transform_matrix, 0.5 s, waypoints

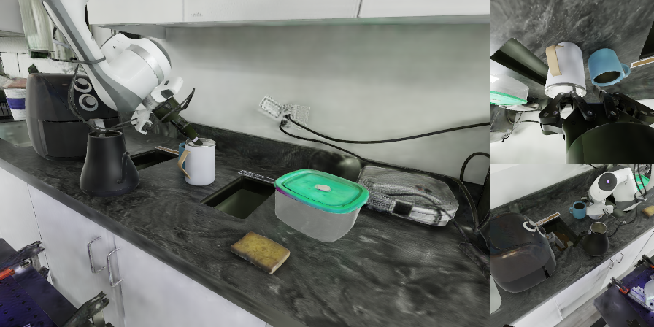R 603 -41 118, 56 -31 -77, 49 87 0, 49. Camera 6 -535 336, 83 43 -35, 48 -87 8
matrix: -0.668 0.489 0.561 0.603 0.377 0.872 -0.312 -0.041 -0.642 0.004 -0.767 0.118; gripper: 0.049

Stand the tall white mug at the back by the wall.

matrix: -0.669 0.486 0.562 0.605 0.370 0.874 -0.316 -0.042 -0.645 -0.003 -0.764 0.118; gripper: 0.000
